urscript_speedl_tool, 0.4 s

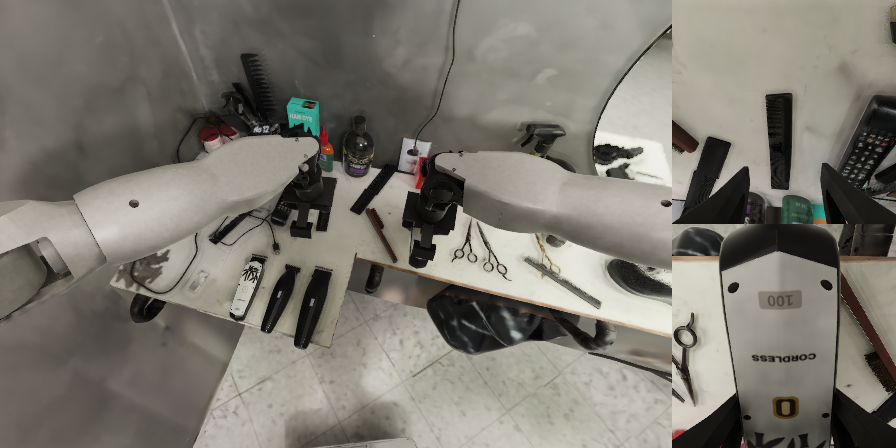R 194 624 415, 6 99 15, -96 2 28, 50. L -51 612 465, 5 98 21, -99 2 15, 44. Base. Head -5 56. Camera 726, 0 83 56, 100 0 0

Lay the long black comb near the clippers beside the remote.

speedl(in_tool([0.056, 0.151, -0.005, 0.01, 0.00, 0.03]), a=5) # right
rq_move(160) # right
speedl(in_tool([0.207, 0.117, -0.031, -0.05, -0.07, -0.05]), a=5) # left
rq_move(129) # left
set_base([0.000, 0.000, 0.000])
set_head([0.00, 0.00])
